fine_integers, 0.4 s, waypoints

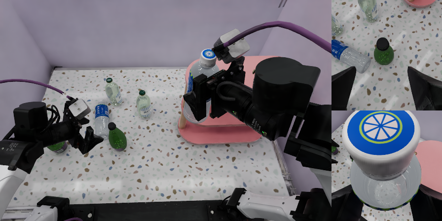R 205 -128 482, 81 51 -29, 54 -84 1, 62. L 241 185 232, 56 -66 -50, -76 -65 0, 86. Camera -84 -36 838, 55 -3 -84, -4 -100 2
20542,-12770,48178,-21986,-6470,-16302,6230,24135,18545,23155,21894,-10115,12650,8640

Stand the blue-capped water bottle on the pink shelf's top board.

22048,-12394,48783,-21581,-7241,-15855,2143,26331,17650,22934,21777,-9844,13613,8640
